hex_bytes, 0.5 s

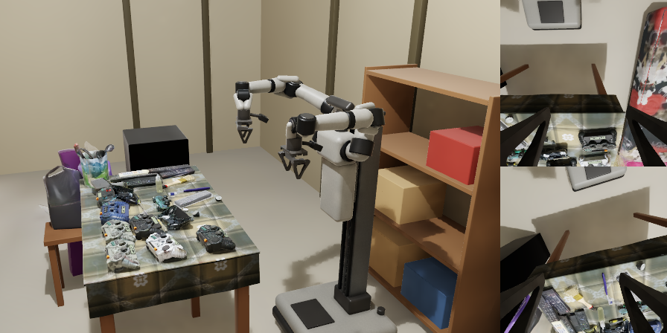R -28 601 2025, 0 100 0, 10 0 -100, 89. L 158 605 1601, 0 100 0, 35 0 -94, 89. Base. Camera 816, 0 34 94, 100 0 0

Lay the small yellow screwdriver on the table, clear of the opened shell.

80080080080080080002380080080080080080002C93F825841
